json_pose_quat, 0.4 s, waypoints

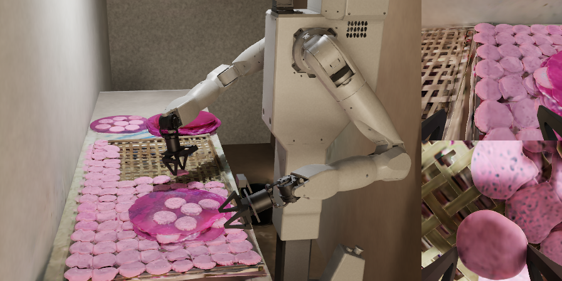R 472 -141 71, -18 11 -98, 55 83 0, 67. L 361 474 179, 92 4 -38, 4 -100 0, 89. Camera 547 1796 909, -10 -93 -34, -99 11 0
{"right": {"position": [0.472, -0.141, 0.071], "rotation": [0.101, -0.286, -0.952, -0.029], "gripper": 0.067}, "left": {"position": [0.361, 0.474, 0.179], "rotation": [0.012, -0.831, -0.016, -0.556], "gripper": 0.089}}

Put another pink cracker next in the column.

{"right": {"position": [0.476, -0.161, 0.053], "rotation": [0.101, -0.282, -0.954, -0.029], "gripper": 0.066}}
